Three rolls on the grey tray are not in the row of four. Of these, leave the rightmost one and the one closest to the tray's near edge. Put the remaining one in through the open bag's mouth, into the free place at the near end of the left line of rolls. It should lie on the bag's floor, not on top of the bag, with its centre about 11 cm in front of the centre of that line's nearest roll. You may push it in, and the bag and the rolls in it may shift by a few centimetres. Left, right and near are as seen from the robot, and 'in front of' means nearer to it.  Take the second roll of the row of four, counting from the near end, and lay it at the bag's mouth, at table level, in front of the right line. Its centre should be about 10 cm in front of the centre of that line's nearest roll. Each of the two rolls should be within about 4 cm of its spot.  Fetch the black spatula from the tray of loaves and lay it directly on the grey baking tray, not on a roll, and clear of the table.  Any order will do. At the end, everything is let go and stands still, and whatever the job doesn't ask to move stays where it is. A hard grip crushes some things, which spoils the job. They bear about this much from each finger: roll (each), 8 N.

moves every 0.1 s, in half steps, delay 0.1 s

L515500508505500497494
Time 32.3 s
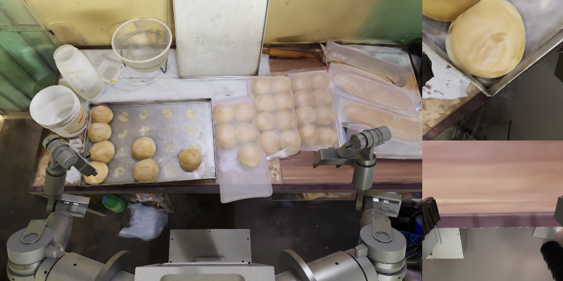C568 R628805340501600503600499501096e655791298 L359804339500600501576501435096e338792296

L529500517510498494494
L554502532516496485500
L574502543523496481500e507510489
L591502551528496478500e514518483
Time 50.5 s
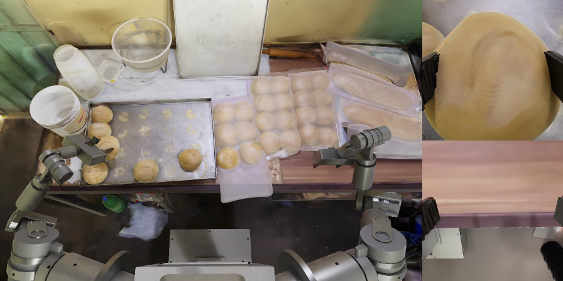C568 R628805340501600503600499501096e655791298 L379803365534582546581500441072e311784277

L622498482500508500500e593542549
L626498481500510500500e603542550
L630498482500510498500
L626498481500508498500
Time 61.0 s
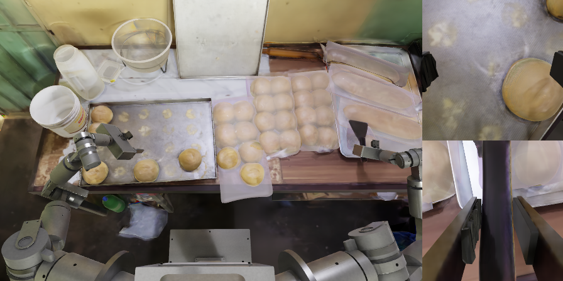C568 R673801359509588546598500480025e698772262 L414792363535589529564499424089e338779309

R500494502
hold
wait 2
R483500504500498500490
R466500506500496500490
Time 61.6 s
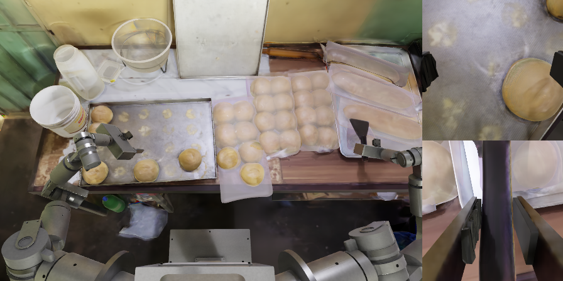C568 R672799359509588546598500481025e698772264 L414792363535589529564499424089e338779309

R436500511502492500490
R408500515504488501490
R388498520503486503490
R375498521503486503490
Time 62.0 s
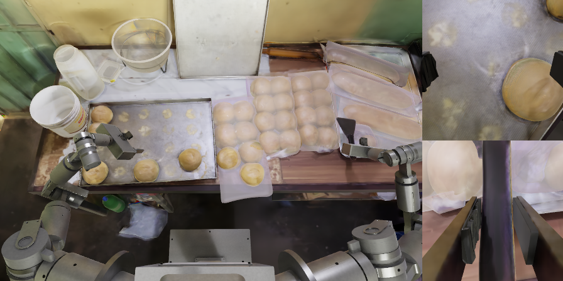C568 R656800361506588547599500487025e690778273 L414792363535589529564499424089e338779309

R371498522504484501490
R374498521504484501490
R372498520504484501490
R374500519504484501490
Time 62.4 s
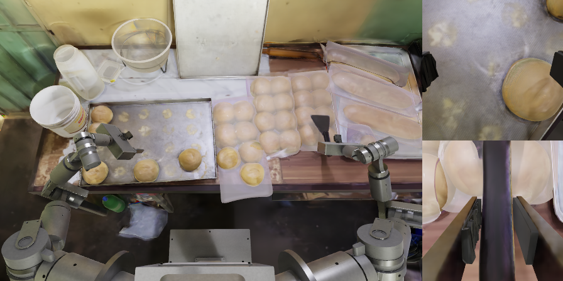C568 R629800365500587550600501499025e673786288 L414792363535589529564499424089e338779309

R372500518504484501490
R374500519502484500490
R374500519501484502490
R372498518503484503490
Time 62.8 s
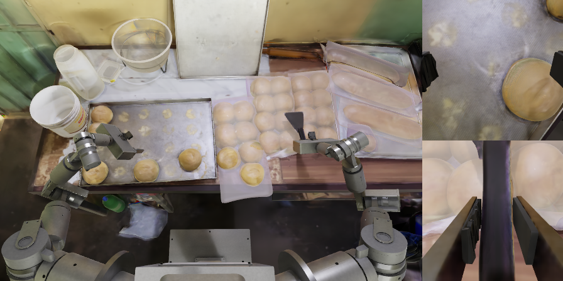C568 R602800370494586551599501510025e654790300 L414792363535589529564499424089e338779309

R374500517504484501490
R372500518502484500490
R373500516502484500490
R373500516504484501490
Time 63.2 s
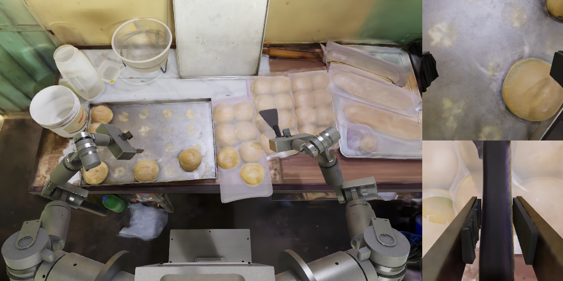C568 R575800374487585552598502522025e635791308 L414792363535589529564499424089e338779309

R373500516504484501490
R373500516502484500490
R373500516502484500490
R375500515504484499490
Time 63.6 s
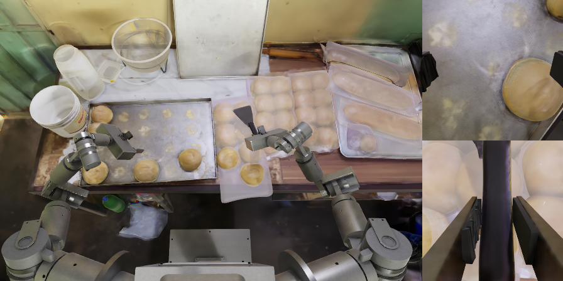C568 R547801378480583552594502533025e617789312 L414792363535589529564499424089e338779309

R375500515504484499490e407484502
R375500515502484500490e404482497
R371500514501484502490
R373500514502484500490
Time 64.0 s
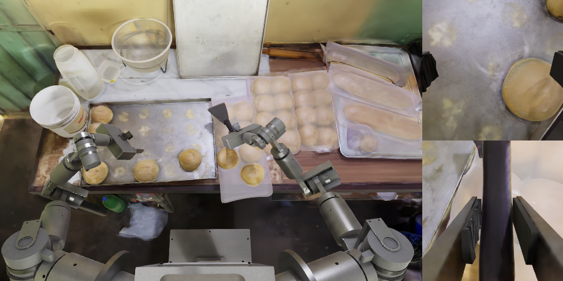C568 R520801382474582551590501544025e598784314 L414792363535589529564499424089e338779309

R375500515502484500490
R375498515504486501490
R389508514502488499490e415468484
R400518513502488499490e421470477
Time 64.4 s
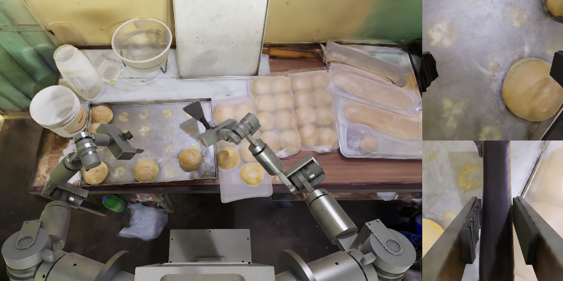C568 R494802386469581550585500553025e581777314 L414792363535589529564499424089e338779309

R428548507500490502490
R459572509
R479580509
R490580506
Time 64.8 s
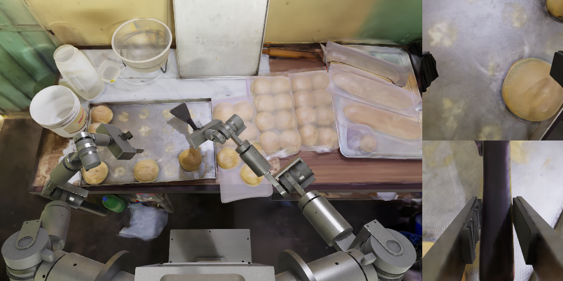C568 R480813389465580548582500558025e571774310 L414792363535589529564499424089e338779309

R497562503e493518478
R500540500e493514480
R499530498
R500524498
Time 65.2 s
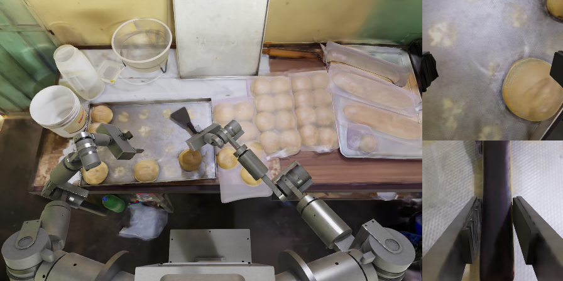C568 R479825390466581548582500558025e569777307 L414792363535589529564499424089e338779309

R500514500
R500504500
hold
hold
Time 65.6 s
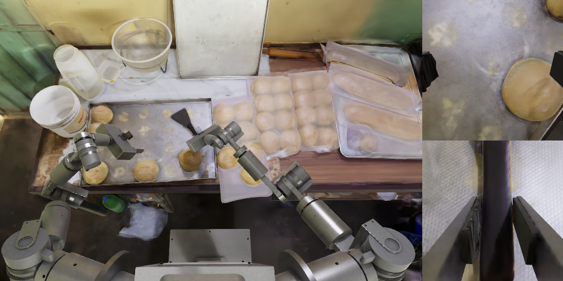C568 R479828390466581548582500558025e570777306 L414792363535589529564499424089e338779309

R500500500502500500522
R500500500502500500522
R500502500500500500512
hold
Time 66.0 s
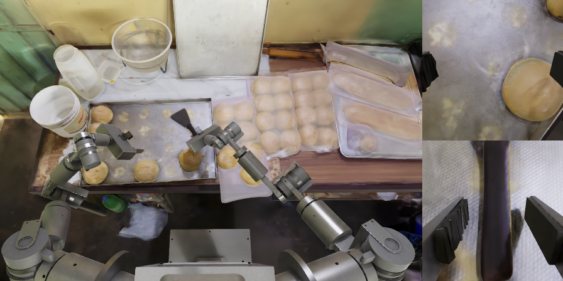C568 R479827389465580548581500558047e570778306 L414792363535589529564499424089e338779309

hold
hold
R503484497
R504470493
R509448488499500498500
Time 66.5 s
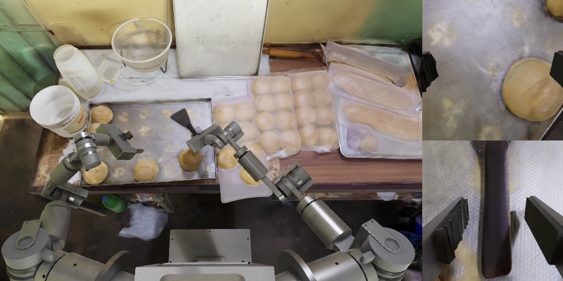C568 R479825389465580548581500558047e570778306 L414792363535589529564499424089e338779309

R515428481
R522422470493500496500
R531420458487500493500
R539418448484500488500e482476508
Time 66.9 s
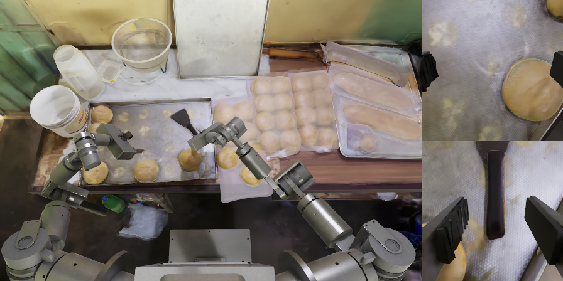C568 R484810383468584544581500558047e570775308 L414792363535589529564499424089e338779309

R544420439481500485500e476468506
R534430444482498488500
R529444458486498490500
R522460470491500494500
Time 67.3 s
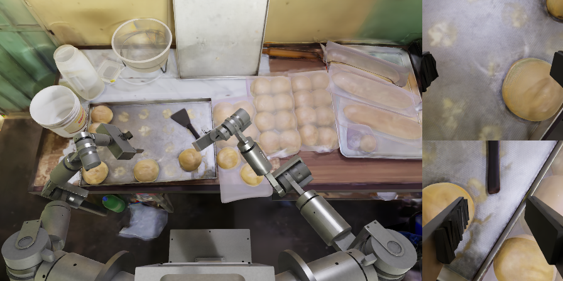C568 R493795370478592532581499559047e567769311 L414792363535589529564499424089e338779309

R513472481495500497500
R507488489
Re492500492
Re492502492
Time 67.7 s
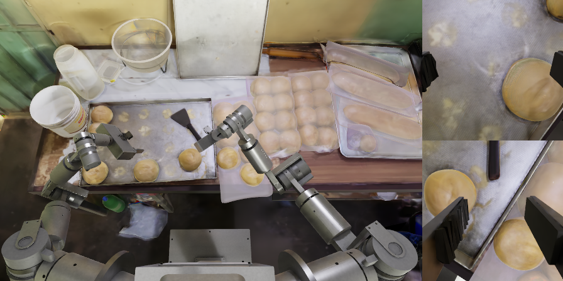C568 R496790367480594529581499559047e565766312 L414792363535589529564499424089e338779309

hold
hold
hold
hold
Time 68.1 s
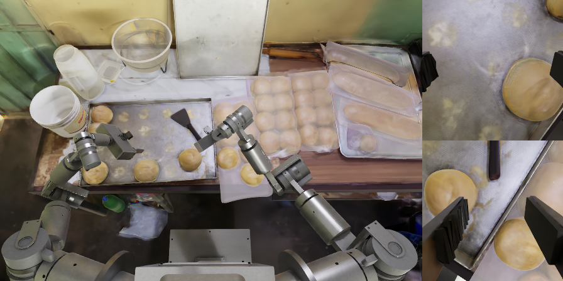C568 R496790367480594528581500559047e565766311 L414792363535589529564499424089e338779309

hold
hold
hold
hold
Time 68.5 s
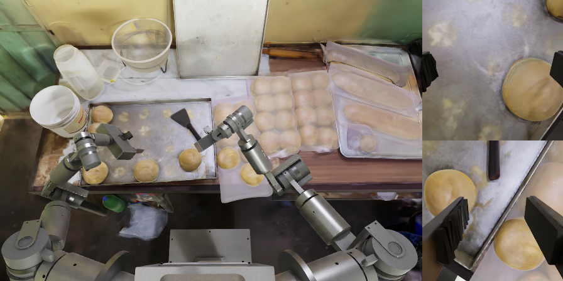C568 R496790367480594528581499559047e565766311 L414792363535589529564499424089e338779309

hold
hold
hold
hold
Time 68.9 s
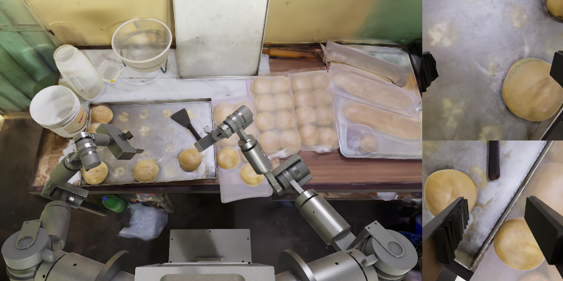C568 R496790367480594528581500559047e565766311 L414792363535589529564499424089e338779309

hold
hold
hold
hold
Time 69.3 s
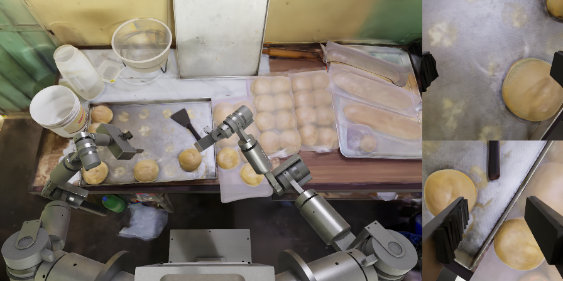C568 R496790367480594528581499559047e565766311 L414792363535589529564499424089e338779309

done
